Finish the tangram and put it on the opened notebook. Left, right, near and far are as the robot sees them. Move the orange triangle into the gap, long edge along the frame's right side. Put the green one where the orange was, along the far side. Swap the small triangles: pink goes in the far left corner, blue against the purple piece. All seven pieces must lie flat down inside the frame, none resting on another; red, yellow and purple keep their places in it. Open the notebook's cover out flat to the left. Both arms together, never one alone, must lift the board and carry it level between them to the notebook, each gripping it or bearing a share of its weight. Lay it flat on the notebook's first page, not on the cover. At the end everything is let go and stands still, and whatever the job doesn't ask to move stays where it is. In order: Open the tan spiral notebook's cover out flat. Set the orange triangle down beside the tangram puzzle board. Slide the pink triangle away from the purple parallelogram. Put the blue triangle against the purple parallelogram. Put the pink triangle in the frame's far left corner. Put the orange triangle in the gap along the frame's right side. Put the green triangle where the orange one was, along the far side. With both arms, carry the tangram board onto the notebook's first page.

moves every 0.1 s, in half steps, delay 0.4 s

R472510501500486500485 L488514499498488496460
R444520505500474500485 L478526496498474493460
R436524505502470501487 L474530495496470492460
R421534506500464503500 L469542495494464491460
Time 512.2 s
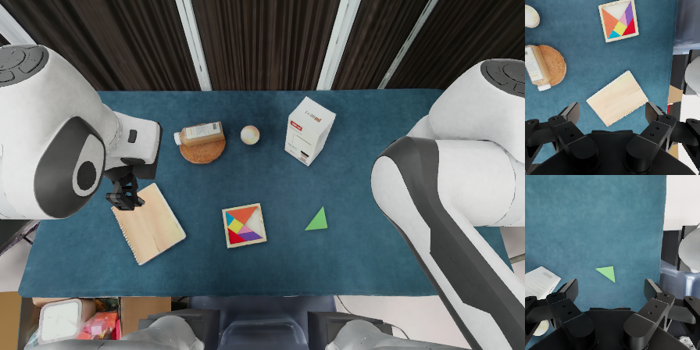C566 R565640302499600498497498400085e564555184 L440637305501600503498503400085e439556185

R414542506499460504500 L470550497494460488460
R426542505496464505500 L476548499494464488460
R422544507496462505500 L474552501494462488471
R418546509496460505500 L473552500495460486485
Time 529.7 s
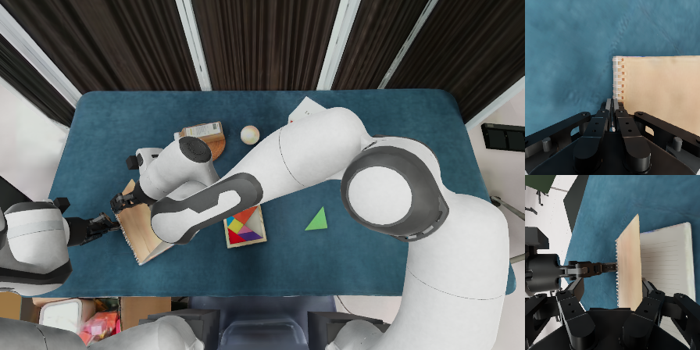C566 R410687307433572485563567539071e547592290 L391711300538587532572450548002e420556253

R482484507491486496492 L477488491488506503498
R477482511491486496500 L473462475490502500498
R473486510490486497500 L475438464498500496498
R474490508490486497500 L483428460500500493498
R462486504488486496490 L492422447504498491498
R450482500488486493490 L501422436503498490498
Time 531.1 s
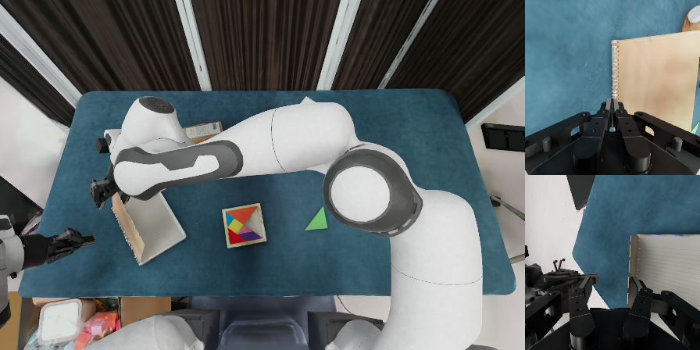C566 R400678307445574462560567543045e540599291 L386691285545583533570444545002e425549228

R430510470502506494500 L503500490493500502498
R442512477502506494500 L500506490492500501498
R455512484502506494500 L499506492492500501498
R471494496502508494500 L479516484500500493498
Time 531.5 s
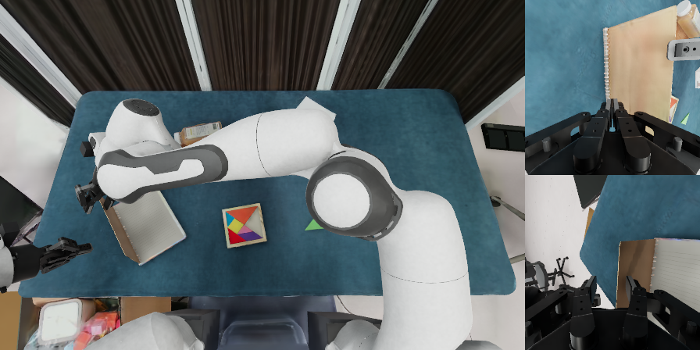C566 R392677303444573460558569543039e534602290 L389685280548580536568441543002e430547218

R482478504502508494500 L462528474508500486498
R513466522502508494500 L447544468508500486498
R538458536502506494500 L433560465507500490498
R551456538502506494500 L436564472
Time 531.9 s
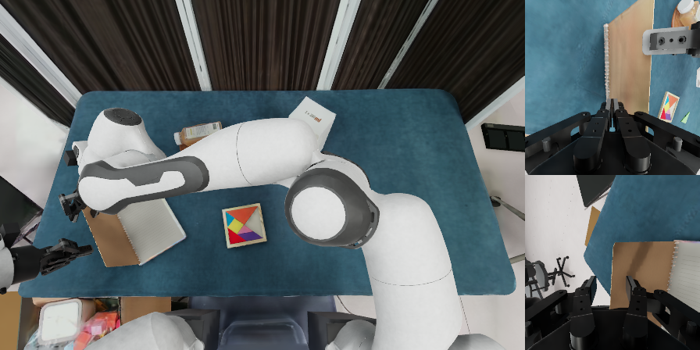C566 R384678298445573459558569544039e527604288 L390685278548581534567441545002e429548218

R571464545502504494500 L443566480
R583474542503502492500 L449564485
R593486539505500494500 L452564487
R575492523505500494500 L459552492
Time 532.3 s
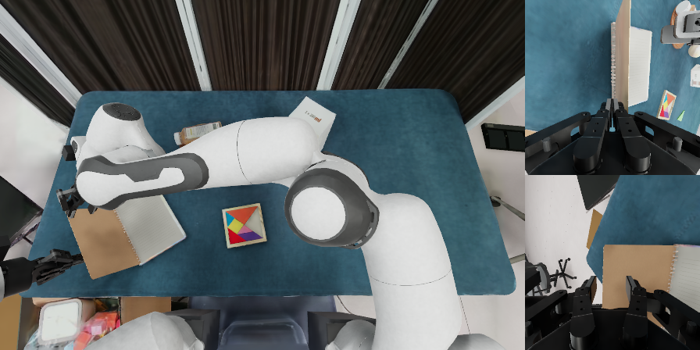C566 R384675302444572460559569542039e528604288 L385688273551577538564436543002e425548222

R576500514504514485515 L460558490
R581504508501528478515 L459566492
R591506508501540471514 L460572493
R602510514502548467500 L462580491
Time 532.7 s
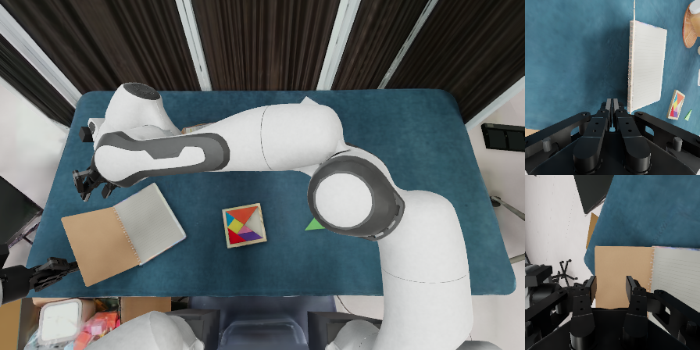C566 R394672311443572460559570541039e536601290 L380695270552577536564436544002e417551233

R613512519503552462500 L454566485
R618514523504554461500 L443550480
R609512524505550464500 L454504488
R601510522507546468500 L469464502504504501498
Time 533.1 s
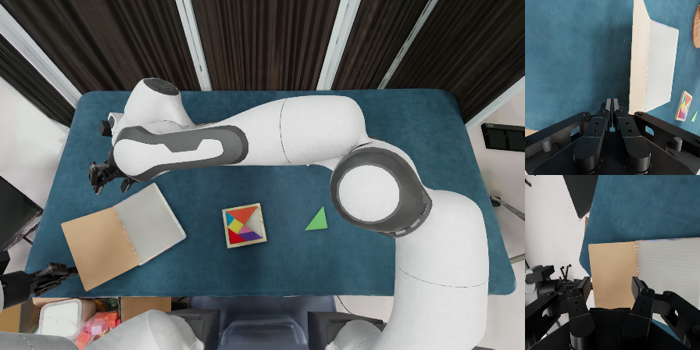C566 R403672314443573463566568532054e543595291 L377702267552577537564436544002e411555241

R590508520506542472500 L488432509504506501498
R584508518505542474500 L521432526502508501498
R582510516506542475500 L551438543502508501498
R584510518506542475500 L578454553502508501498
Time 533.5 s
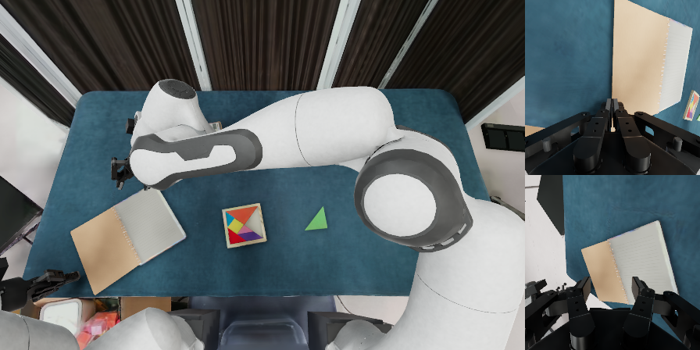C566 R418674318448581474582556513054e549583285 L371706264553577536563436544002e407558246

R565504513507532480500 L567472537502506501498
R566504512506532482500 L568486536499508504498
R569504511504534481500 L569494534498508506498
R576508512506538479500 L578496543496510505498
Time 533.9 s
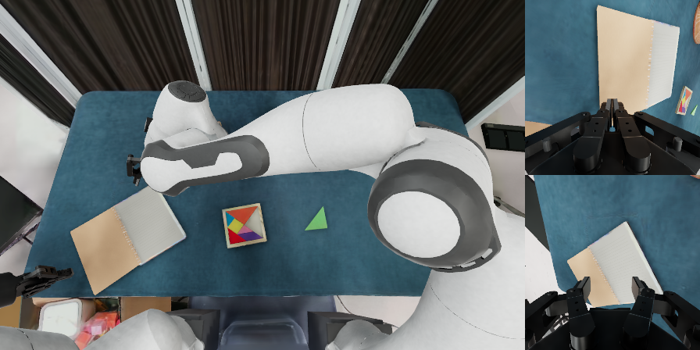C566 R426676320452586480587549501054e550577281 L374698267555577533564436542002e411555241

R564504511506532482500 L561498535499508504498
R566504509509532482500 L563496537499508504498
R568504506507536480500 L564496538498508506498
R574508505507538480500 L575494543498510506498
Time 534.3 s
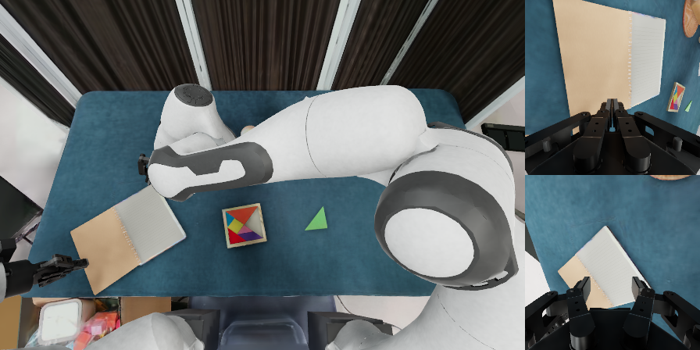C566 R433678321457589484590542490054e551572277 L384695272556577530566436540002e418551235

R561504505508532483500 L560494537499508504498
R562506501508532483500 L563494539499506504498
R564506501509536482500 L565494541499506504498
R571510498508540479500 L575494546499506504498
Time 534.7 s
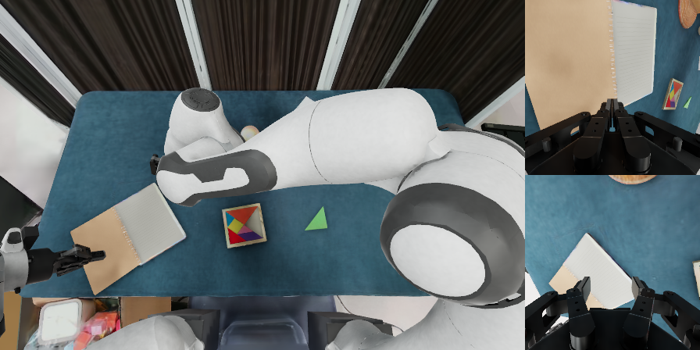C566 R441680321462592487591535479054e551569273 L395695277558577526568437537002e422550232

R560504500509532484500 L560496540501504506498
R561504498510532483500 L565496543502504504498
R566504499510534483500 L568496546502504504498
R573508499509538482500 L580496550500504503498
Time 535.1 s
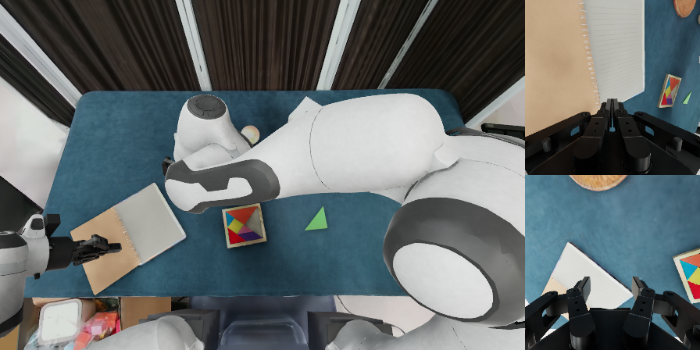C566 R448683320467594490590528467054e551566270 L405694282559578521570438535002e426549230

R560502503511530486500 L562496541
R563502502512530484500 L567498537500504503498
R566502502510534483500 L571500535502504501498
R573506499510536480500 L584502538502506501498
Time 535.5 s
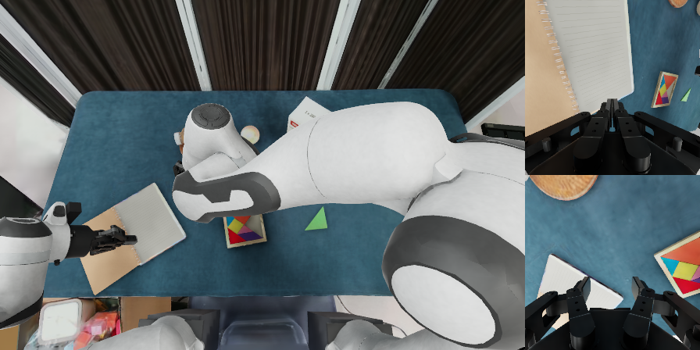C566 R455687319473596492588520456054e550563266 L415693287559579517572439532002e429548229

R560500503512530484500 L567504530
R563502502513530482500 L571506528500504503498
R565504503513532482500 L574506528500504503498
R572508501512534481500 L586508529500506503498
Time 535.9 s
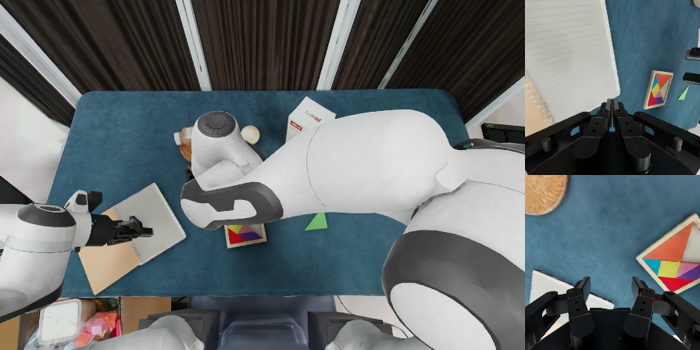C566 R462691317479598493583514445054e549561263 L425693292559579513574440530002e431548229

R559500504512528484500 L568508523
R562506504512528484500 L571508522499506502498
R564512505512530484500 L575510523499506502498
R570520502512534481500 L587514527498506503498
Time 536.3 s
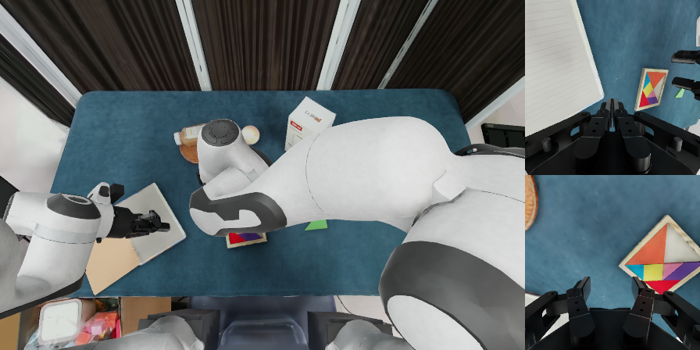C566 R469694315486599494576507436054e548560261 L436694295560580509575440527002e433548230

R558512503511528486500 L569514524
R552524507511526486500 L571518525498506503498
R550536510511526486500 L574522528497506500498
R549548511510528487500 L578524533497506500498
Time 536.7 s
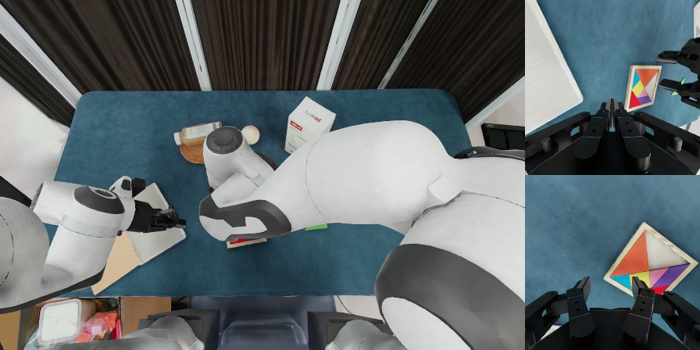C566 R477699314493600495569501427054e548560260 L448694298560580505577441524002e436547231

R537546510509524492500 L566526532496506502498
R522530511510518497500 L553540529496504502498
R509514514511512498500 L540550527
R502500517511508498500 L529556524
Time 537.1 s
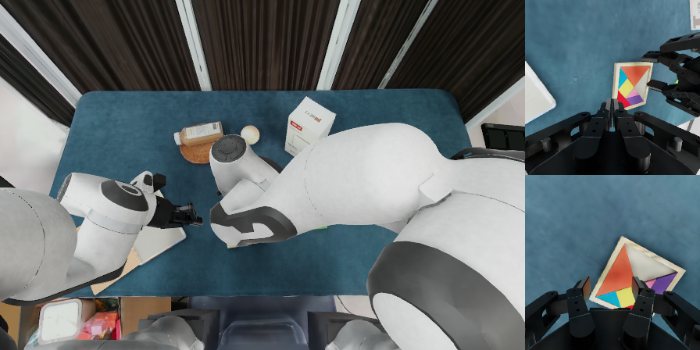C566 R485704313501600495560496420054e547561261 L459694299559580502578442521002e438548233

R500492517513508500500 L524556521497502500498
R500490517512506501500 L520552520
R500488520512506501500 L519546522
R504490515510506500500 L519542522
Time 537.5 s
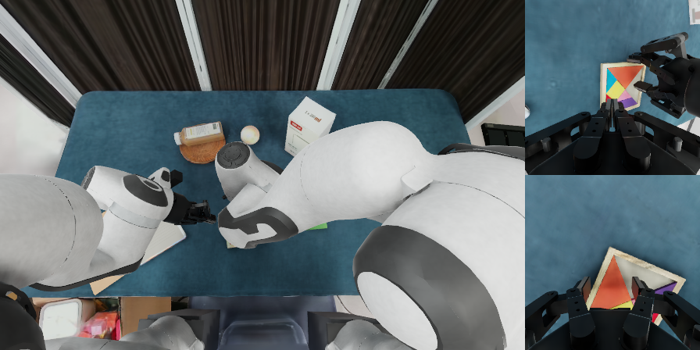C566 R488710312504600494556493417054e545563263 L467696301559581500579442521002e440548237

R504490508506506499500 L517540520503504500498
R503490502 L518538519
R503490500 L516536519
R503490500 L514532518
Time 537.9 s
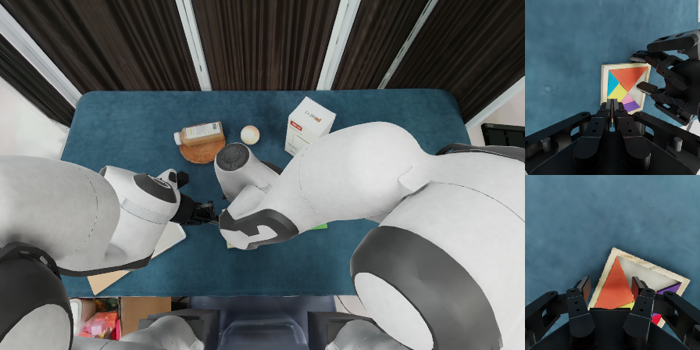C566 R488710314503600498555496416054e545563263 L469701302559581498579443521002e442550244

R504494498 L512528517
R505498496 L511524516
R506500495 L508522516
R504502495 L508522516
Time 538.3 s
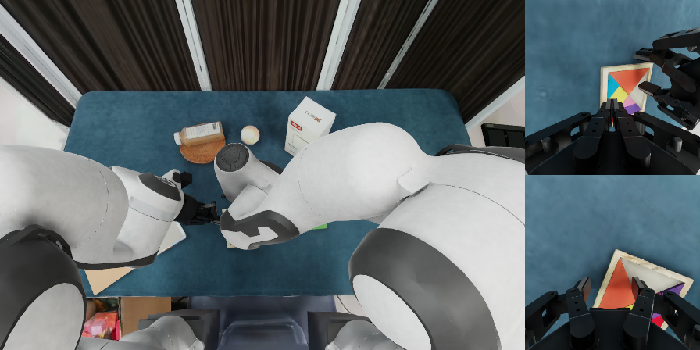C566 R488710315503600499553498415054e544563263 L470702302559581497579443520002e442551247

L506520512
L504516508
L502510504
L500504503
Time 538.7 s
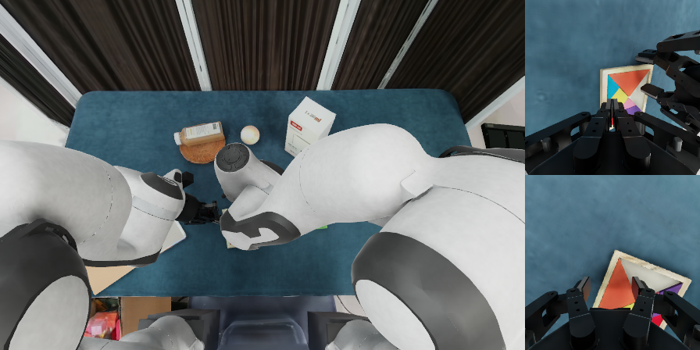C566 R488709314503600500553498415054e545562262 L471703303559581497579442520002e443552249

hold
L500494500
L498492499
L500492497
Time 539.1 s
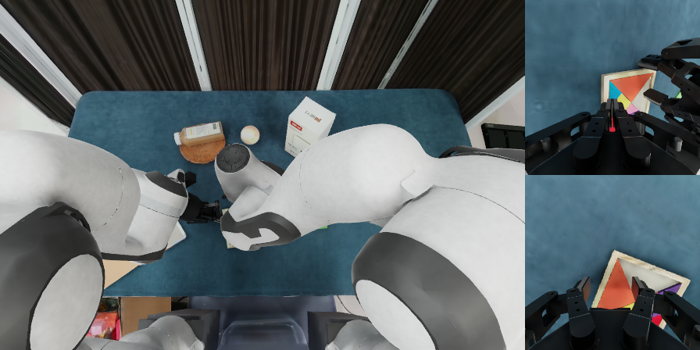C566 R488709314503600499553498415054e545562262 L471706304559581497580443519002e444553253

L500492497
L500492497
L500492497
L500492497
L500492497
L500494497
L499496494
L499498494
L499500494
hold
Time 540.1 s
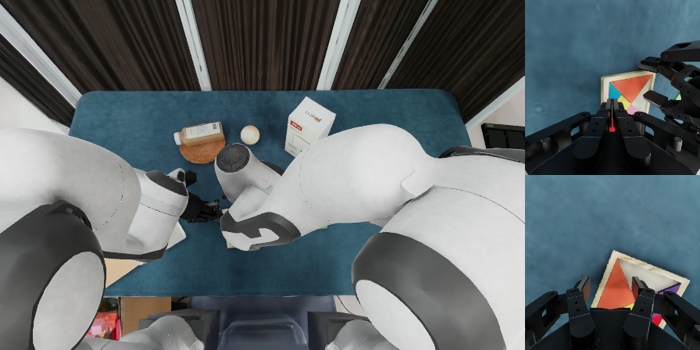C566 R489709314504600499553497415054e545562262 L472706305559581498580443519002e444553253

hold
hold
hold
hold
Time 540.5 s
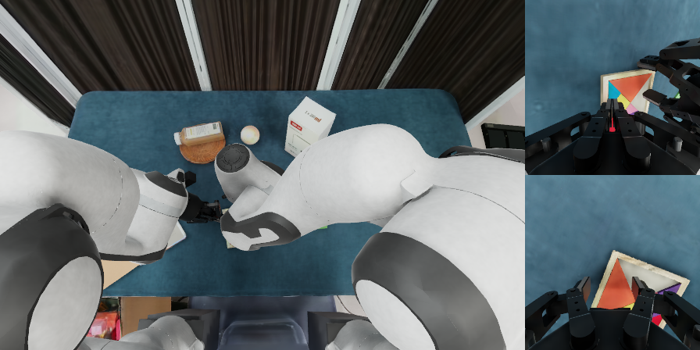C566 R489709314504600499553497415054e545562262 L471706304559581498580442519002e444553252

R500502500 L508506499
R502504501 L517514498500502500498
R502506501 L517518498
R504508501 L514522498
R506510502500502500500 L508526499
R506512502 L503528500
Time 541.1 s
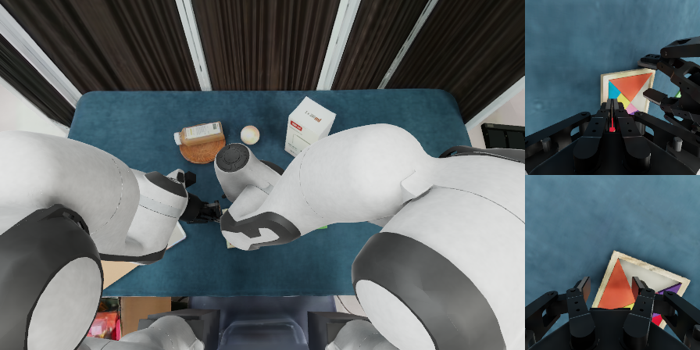C566 R488709314504600499553497415054e545562262 L472706304559581498579442519002e444553252

R506512502 L501530498
R504512501 L500532497
R503512500 L500532500
R503512500 L500532500
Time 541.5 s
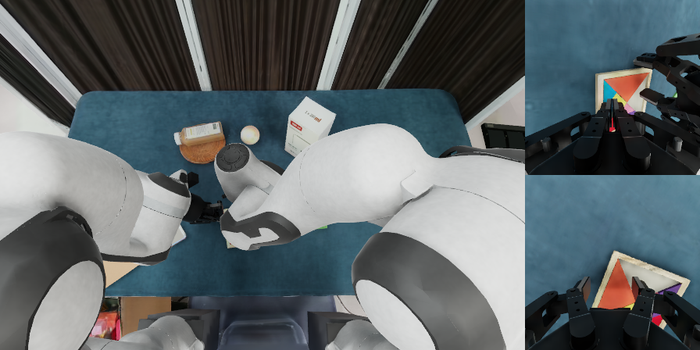C566 R489709314504600499553497415054e545562262 L474706304560580498579442519002e444553252

R503512500 L502532501
R500510500 L502532501
R498508499 L502536501
R497506500 L500540500
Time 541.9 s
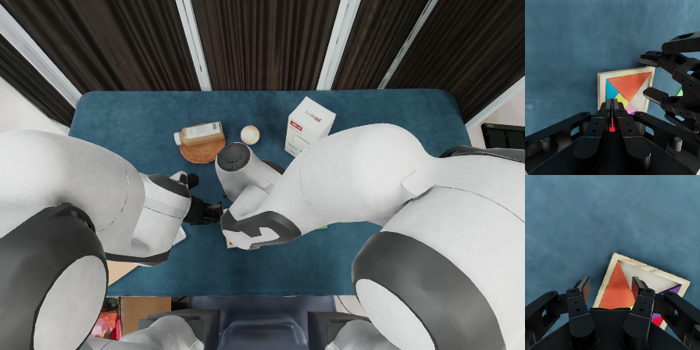C566 R489709315504600499552497415054e545562262 L473707303559580498579442519002e444553253

R496502502 L500538503
R496500502 L500540503
R498498503 L499544502
L498550499
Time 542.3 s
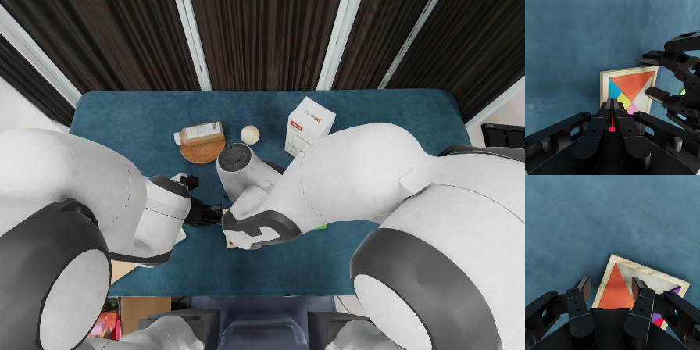C566 R490711314504600498552496415054e545562263 L473708303559580498579442519002e444554254

L498554496
L498556496498504503498
L498556496495504504498
L496554495495504504498
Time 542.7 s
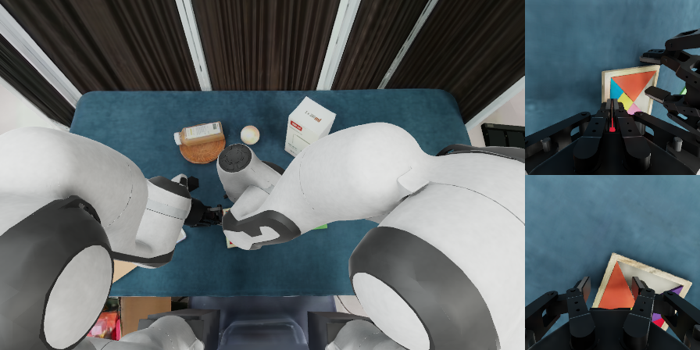C566 R489711314503600499552497415054e545563263 L473709303560580499579441519002e444554255

L496554495494504505498
L496554495494504505498
L496554495494504505498
L496554495494504505498
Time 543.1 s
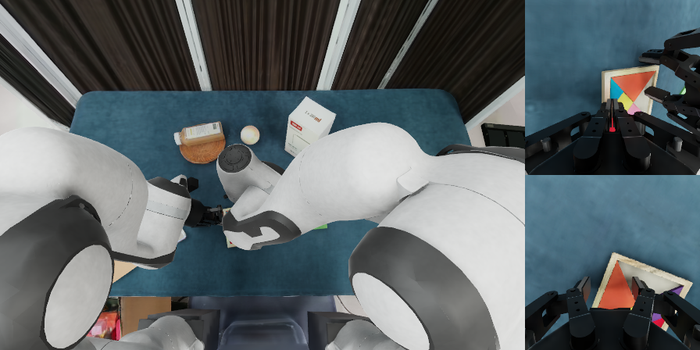C566 R489711314504600499552497415054e544563263 L473709303560580501578441518002e444554255

L496554495494504505498
L496554495494504505498
R500502503 L496554495494504505498
R501506506 L496554495494504505498
R502508504 L496554495494504505498
R500508503 L496554495494504505498
R498510499 L496554495494504505498
R498512496 L496554495494504505498
R498512496 L496554495494504505498
R500514497 L496554495494504505498
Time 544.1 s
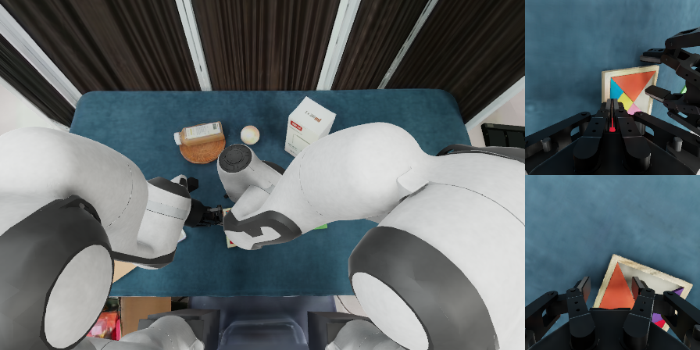C566 R490711315504600500552498415054e544563263 L473709303560580501578441518002e444554255

R500514497 L496554495494504505498
R501514496 L496554495494504505498
R500512497 L496554495494504505498
R498512496 L496554495494504505498
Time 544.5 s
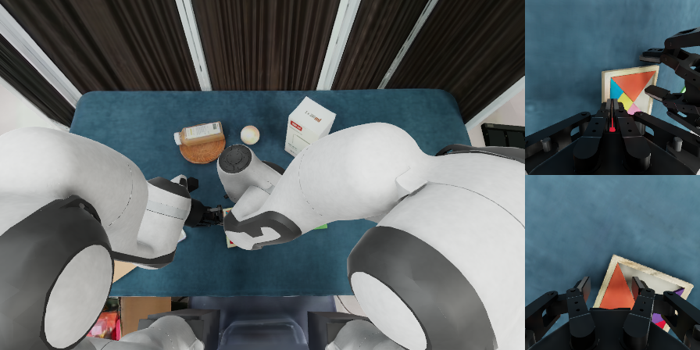C566 R490711315504600500552498415054e544563263 L473709303560580501578441518002e444554255

R500512497 L496554495494504505498
R500512497 L496554495494504505498
R500512497 L496554495494504505498
R500512497 L496554495494504505498
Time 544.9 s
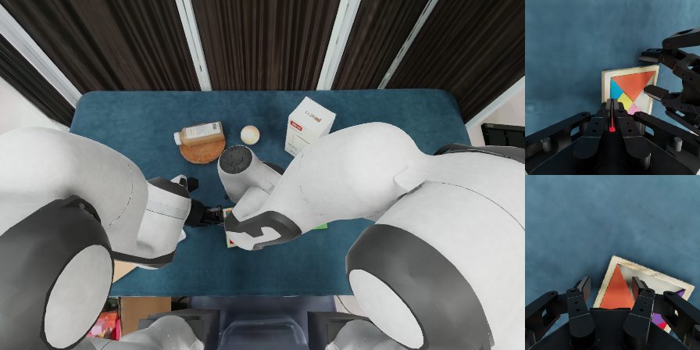C566 R490712315504600500552498415054e544563264 L473709303560580501578441518002e444554255

R500514497 L496554495494504505498
R500516497 L496554495494504505498
R500500500 L496554495494504505498
L496554495494504505498
R500498500 L496554495494504505498
L496554495494504505498
R494500501 L496554495494504505498
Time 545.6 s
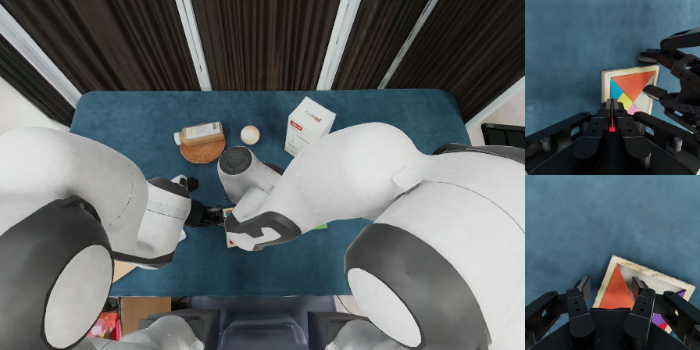C566 R490712315504600500552498415054e544563264 L473709303560580501578441518002e444554255

R489500504 L496554495494504505498
R484502505 L496554495494504505498
R478502509 L496554495494504505498
R473502510 L496554495494504505498
R472502511 L496554495494504505498
R477504508 L496554495494504505498
R480504507 L496554495494506505498
R481504506 L496554495494506505498
R481504506 L496554495494506505498
R481504506 L496554495494506505498
R481504506 L496554495494506505498
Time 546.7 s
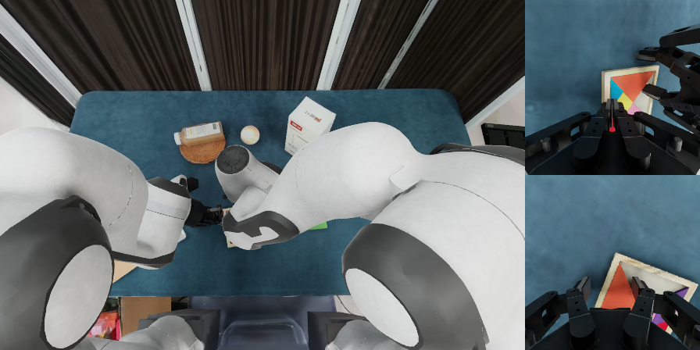C566 R489712315504600500553498415054e543564264 L473709303560580501578441519002e444554255

R481504506 L496554495494506505498
R481504506 L496554495494506505498
R481496506 L496554495494506505498
R481490506 L496554495494506505498
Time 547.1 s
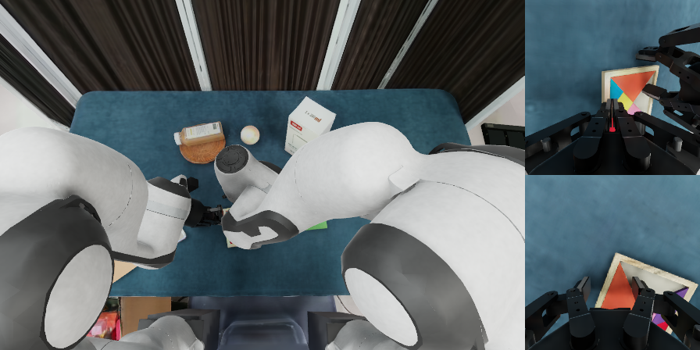C566 R489712315505600500553497415054e543564264 L473709303560580501578441519002e444554255

R481482506 L496554495494506505498
R481476506 L496554495494506505498
R480468507 L496556495494506505498
R479462504 L496556495494506505498
R479464504 L498556493494506505498
R480466503 L498556493494506505498
R482468501 L498556493492506504498
R480470500 L498554493492506504498
R480472500 L499556492492506504498
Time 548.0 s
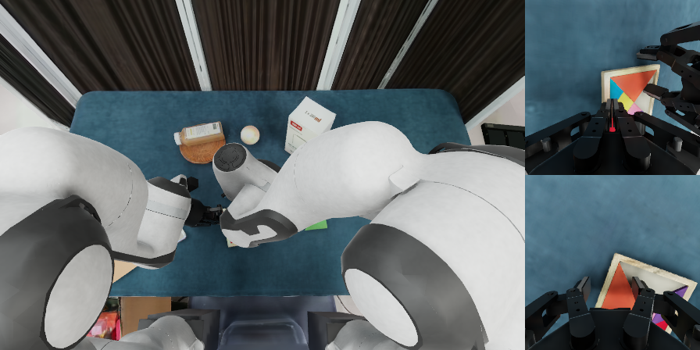C566 R489711316506600500553497415054e543564264 L473709303560580501578441519002e444554255

R479472502 L499556492492506504498
R479472502 L499556492492506504498
R479472502 L499556492492506504498
R477472501 L499556492492506504498
R477472501 L499556492492506504498
R477472501 L499556492492506504498
R477472501 L499556492492506504498
R477472501 L499556492492506504498
R477472501 L499556492492506504498
R477470501 L499556492492506504498
R477468501 L499556492492506504498
R477466501 L499556492492506504498
R477464501 L499554492492506504498
R476464499 L499556492492506504498
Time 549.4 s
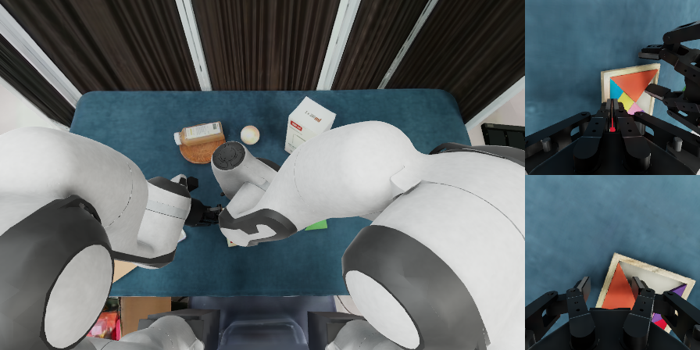C566 R488711316506600500553496415054e543564264 L473709303560580501579441518002e444554255

R476466499 L499554492492506504498
R476468499 L499554492492506504498
R477472498 L499554492492506504498
R477472498 L499554492492506504498
R477472498 L499554492492506504498
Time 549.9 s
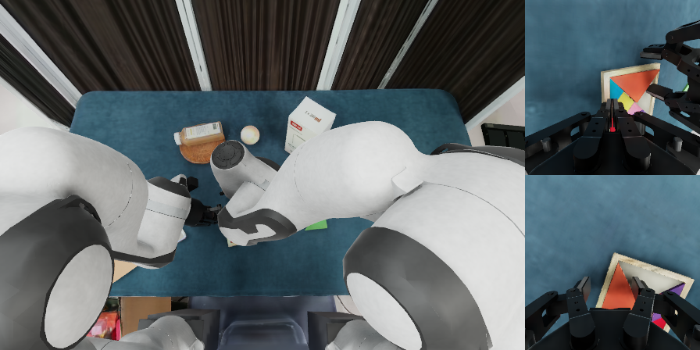C566 R488710317506600500552496415054e543563263 L473709303560580501579441518002e444554255

R477472498 L499554492492506504498
R476474499 L499554492492506504498
R476474499 L499554492492506504498
R476474499 L499554492492506504498
R477474498 L500554490492506504498
R477474498 L500554490492506504498
R477474498 L500554490492506504498
R477474498 L500554490492506504498
R481474496501500506466 L500554490492506504498
R483474492501500506466 L500554490492506504498
R488474489501500506468 L500554490492506504498
R490474487501500506483 L502556487492506504498
R496474485501500506490 L502556484490506503498e509532562
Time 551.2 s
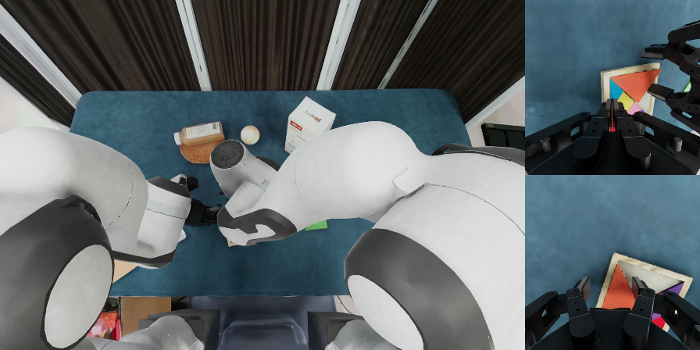C566 R488709317507600500552497415053e543563263 L473709303560580501579441518002e444554255

R505478484499502504490 L502556487493506502498
R505478484499502504490 L502554487493506502498
R505478484 L502554487493506502498
R505478484 L501554486490506503498
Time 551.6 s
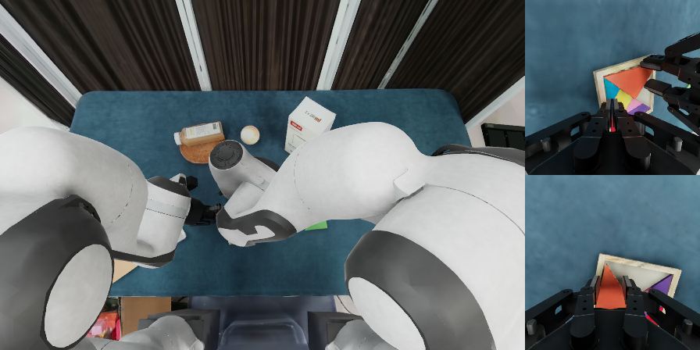C566 R487709317506600500553497415030e543563263 L473709304560580502579441519002e444554255

R505478484 L501554486490506503498
R506480485 L501554486490506503498
R513488490 L501554486490506503498
R514496495 L501554486490506503498
